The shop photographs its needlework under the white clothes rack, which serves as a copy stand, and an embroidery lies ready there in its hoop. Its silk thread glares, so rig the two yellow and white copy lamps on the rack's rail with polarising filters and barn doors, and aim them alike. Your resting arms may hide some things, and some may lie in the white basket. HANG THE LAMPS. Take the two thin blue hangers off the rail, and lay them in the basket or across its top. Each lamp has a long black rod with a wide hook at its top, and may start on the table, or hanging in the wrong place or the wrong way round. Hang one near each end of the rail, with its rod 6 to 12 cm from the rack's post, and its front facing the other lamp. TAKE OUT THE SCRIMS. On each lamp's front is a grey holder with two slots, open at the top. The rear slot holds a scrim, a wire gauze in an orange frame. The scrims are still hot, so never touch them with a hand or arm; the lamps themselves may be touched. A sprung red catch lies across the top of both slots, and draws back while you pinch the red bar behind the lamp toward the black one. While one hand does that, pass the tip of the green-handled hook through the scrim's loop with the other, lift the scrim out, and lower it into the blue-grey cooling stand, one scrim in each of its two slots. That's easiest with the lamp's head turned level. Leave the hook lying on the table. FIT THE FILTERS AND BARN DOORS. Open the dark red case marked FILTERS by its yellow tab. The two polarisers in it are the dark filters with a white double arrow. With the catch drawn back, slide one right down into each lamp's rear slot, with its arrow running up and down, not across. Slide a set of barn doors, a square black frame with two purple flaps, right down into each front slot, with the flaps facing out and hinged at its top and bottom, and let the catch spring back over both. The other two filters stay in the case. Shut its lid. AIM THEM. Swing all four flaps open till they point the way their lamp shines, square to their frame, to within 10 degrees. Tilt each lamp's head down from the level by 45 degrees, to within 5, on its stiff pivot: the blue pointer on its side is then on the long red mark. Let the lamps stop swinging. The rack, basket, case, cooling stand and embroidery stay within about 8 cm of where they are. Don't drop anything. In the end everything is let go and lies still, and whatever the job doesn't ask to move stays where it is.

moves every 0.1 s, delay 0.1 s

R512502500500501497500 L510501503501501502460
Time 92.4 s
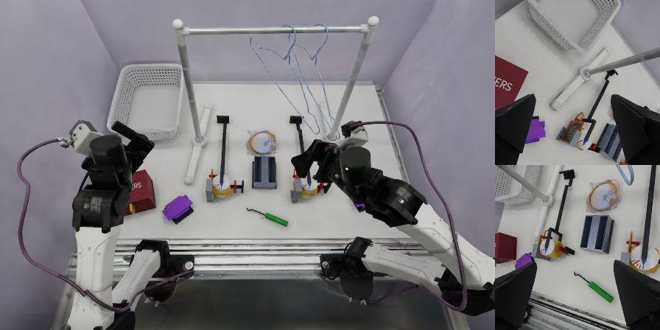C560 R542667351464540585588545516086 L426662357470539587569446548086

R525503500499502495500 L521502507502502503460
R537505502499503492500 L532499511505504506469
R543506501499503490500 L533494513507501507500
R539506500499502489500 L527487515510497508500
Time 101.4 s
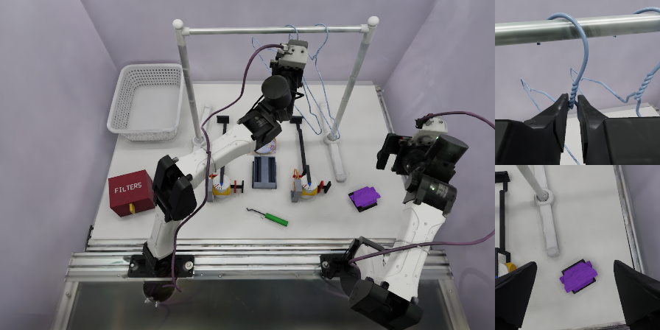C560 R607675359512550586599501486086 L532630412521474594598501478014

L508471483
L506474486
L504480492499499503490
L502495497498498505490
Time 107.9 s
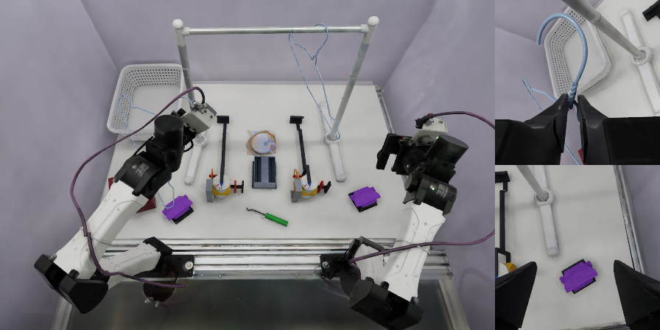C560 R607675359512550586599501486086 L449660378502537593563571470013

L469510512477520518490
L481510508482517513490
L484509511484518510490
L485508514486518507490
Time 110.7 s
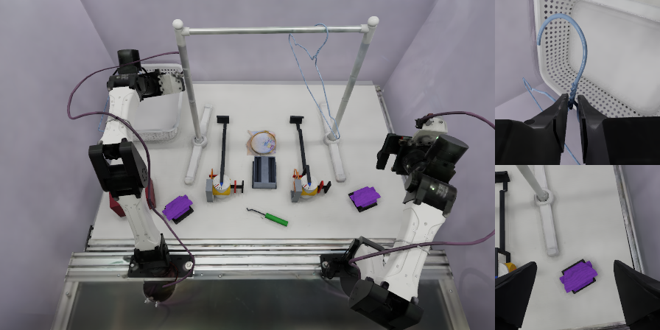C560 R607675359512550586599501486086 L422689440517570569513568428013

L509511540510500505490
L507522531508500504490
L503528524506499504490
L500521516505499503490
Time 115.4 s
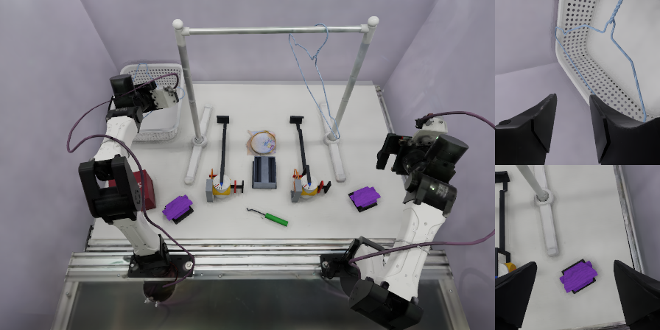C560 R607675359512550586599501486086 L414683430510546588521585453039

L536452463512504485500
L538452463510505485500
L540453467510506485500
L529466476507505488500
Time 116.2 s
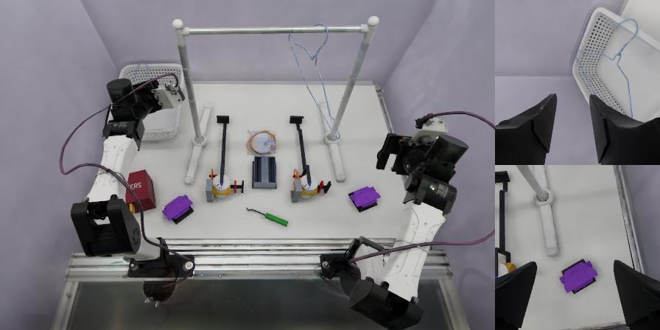C560 R607675359512550586599501486086 L431666414523532592535585462039

L533471476504505487500
L533474476503505486500
L536477474502505485500
L545468471503507482500
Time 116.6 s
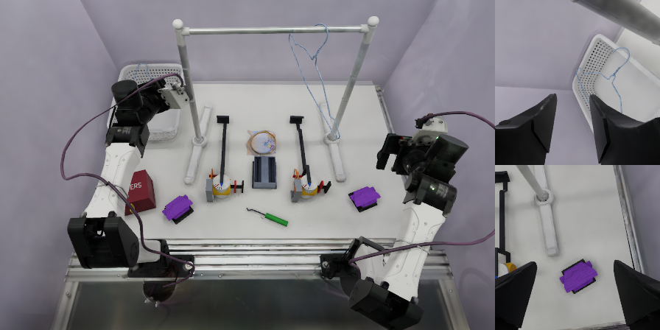C560 R607675359512550586599501486086 L442658409531524592541584464039

L551458468505509480500
L549458470504508479500
L543461473504507479500
L537462477503506480500
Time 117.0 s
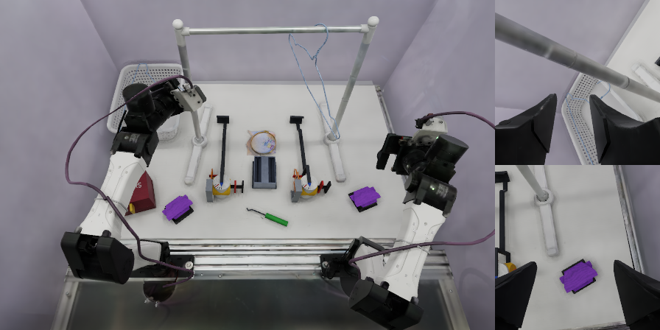C560 R607675359512550586599501486086 L459651401545517588549578460039

L526465483503504483500
L528463486503504483500
L532460487504504481500
L539458487504505480500
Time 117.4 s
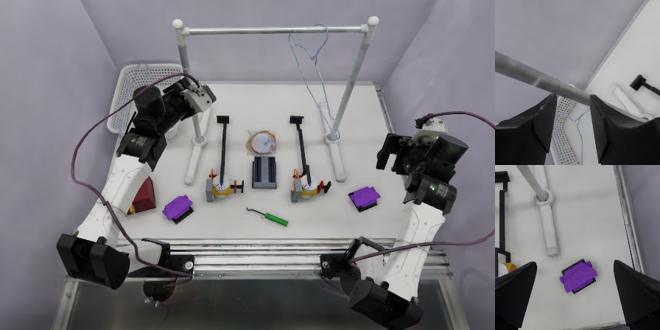C560 R607675359512550586599501486086 L469648397552513585555571456039

L529463491504503483500
L527463494504502482500
L528464497504501481500
L535463497504502479500
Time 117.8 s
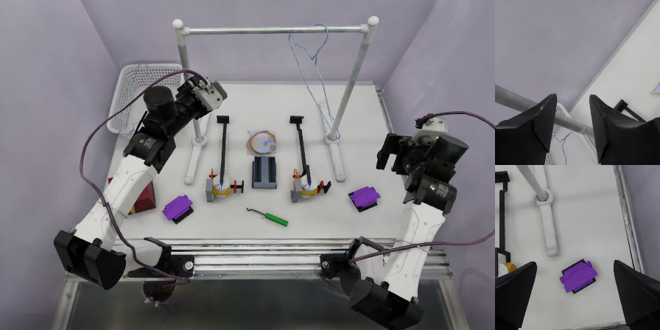C560 R607675359512550586599501486086 L480642394557505582561564453039

L529465496504502482500
L527463498504501481500
L528461500504500479500
L535459501505500477500
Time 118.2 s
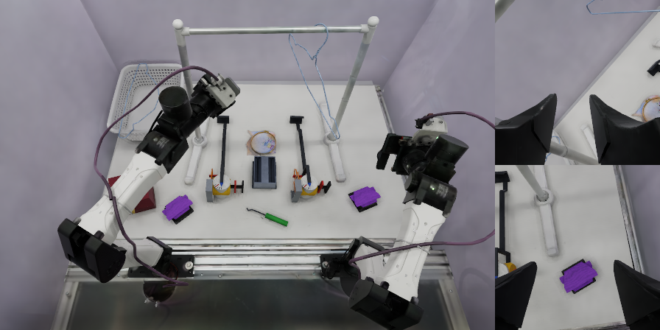C560 R607675359512550586599501486086 L491638393561497579567556451039

L528465500504500480500
L528468502504500480500
L527467503505498478500
L534464504505498475500
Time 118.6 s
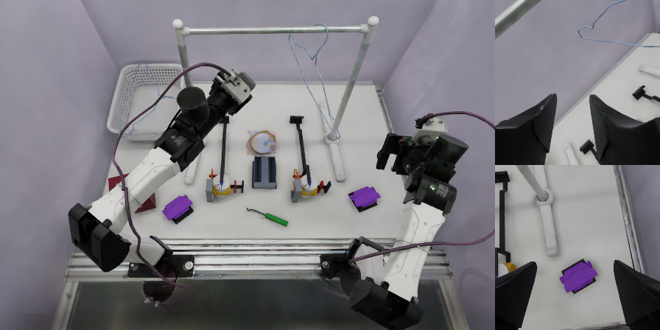C560 R607675359512550586599501486086 L502635394561489578573547450039

L527468502505499479500
L527471501504498478500
L526471502505497477500
L533471502505497474500
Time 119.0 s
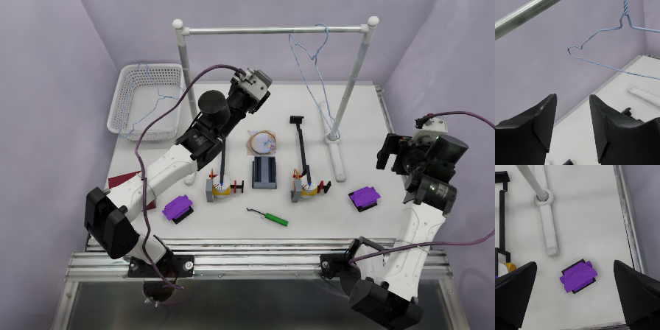C560 R607675359512550586599501486086 L514634395559480578578537450039

L526474501504498478500
L525481500504498478500
L523482499504496476500
L528482498504496473500
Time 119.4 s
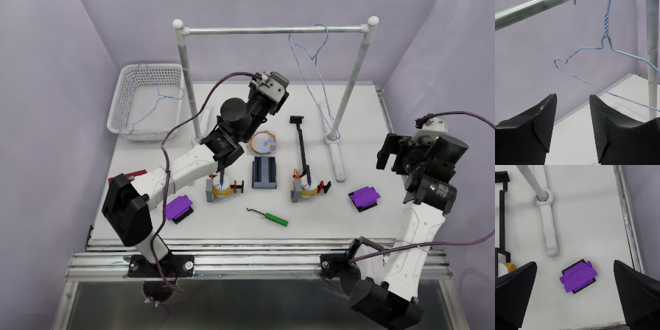C560 R607675359512550586599501486086 L526636395555471578583526451039

L522484498503497478500
L522487497503498479500
L516484498503497479500
L514481499503497478500
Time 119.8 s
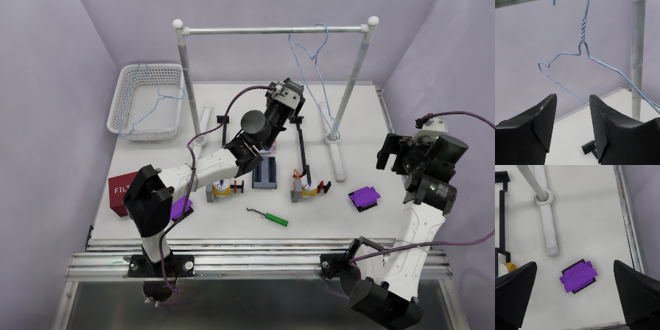C560 R607675359512550586599501486086 L536640394550463579587515452039

L515485499502498481500
L512487498502499484500
L508483502502499488500
L503481506502499490500
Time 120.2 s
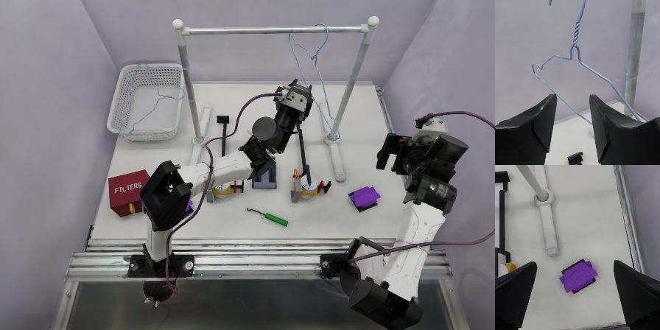C560 R607675359512550586599501486086 L542641395543458580589506455039

L501480507502500493500
L502482507501500494500
L502486508501500496500
L503488511
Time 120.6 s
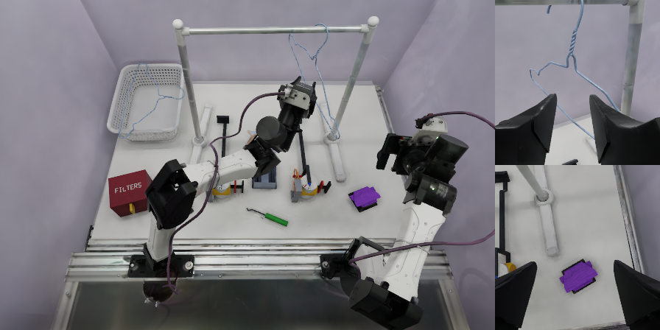C560 R607675359512550586599501486086 L543638396542455579589503455039

L502492511
L500493510
L499493508
L499492506
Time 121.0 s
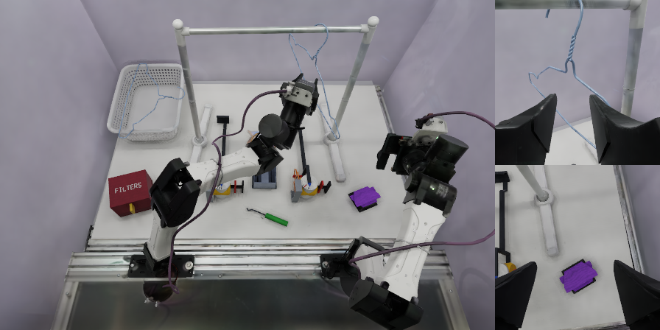C560 R607675359512550586599501486086 L544638397541455579590503456039

L499492505
L499493505
L499494505
L499495504
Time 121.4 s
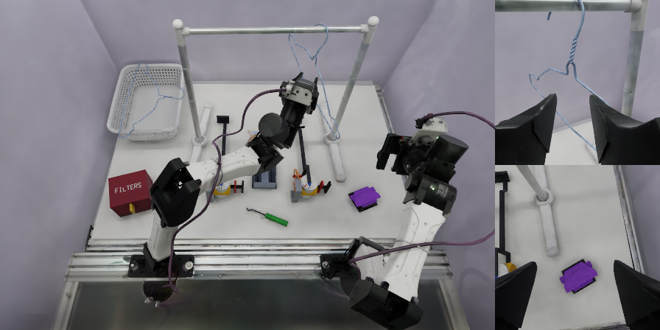C560 R607675359512550586599501486086 L544637398540454579590502456039

L500498503
L502501501
L503502500
L502501499
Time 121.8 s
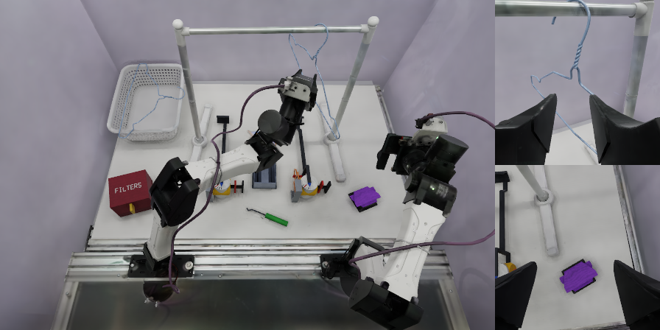C560 R607675359512550586599501486086 L543636399540455580590501456039

L502499498
L501498498
L500498499
L500498499
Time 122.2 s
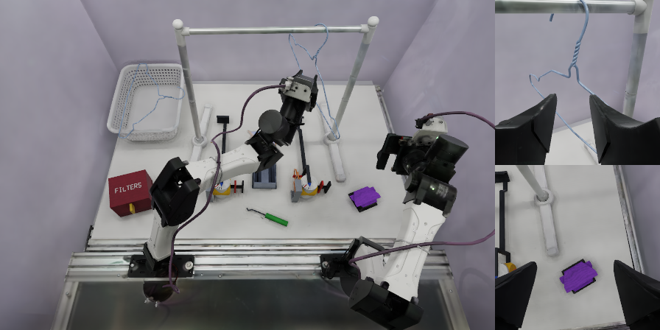C560 R607675359512550586599501486086 L544637399540455580589501455039

L500498499
L500498499
hold
L503495507
L506492514
L510490523
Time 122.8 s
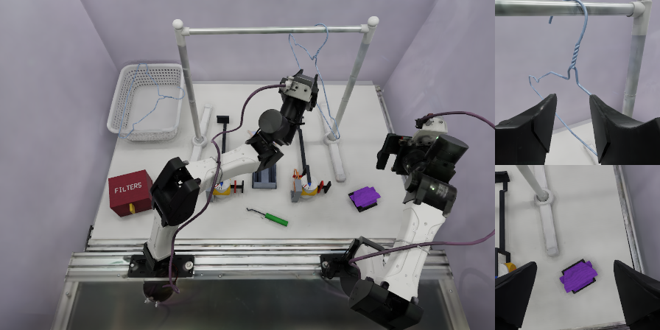C560 R607675359512550586599501486086 L545634399540453579589501455039

L510495527
L510500526497500503500
L510505522497500504500
L508506514497501504500
